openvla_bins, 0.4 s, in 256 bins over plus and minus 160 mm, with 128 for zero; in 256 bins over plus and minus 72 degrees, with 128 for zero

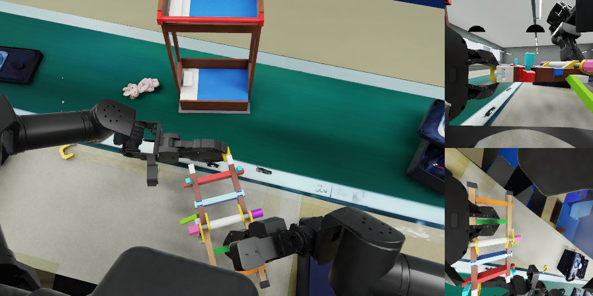R 21 238 714, -51 37 77, -24 -93 29, 14. L 0 13 836, 99 8 15, -17 41 89, 47. Camera 881, 0 -39 -92

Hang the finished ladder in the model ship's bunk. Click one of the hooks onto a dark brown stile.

128 128 128 128 128 128 0 131 125 124 134 148 121 7
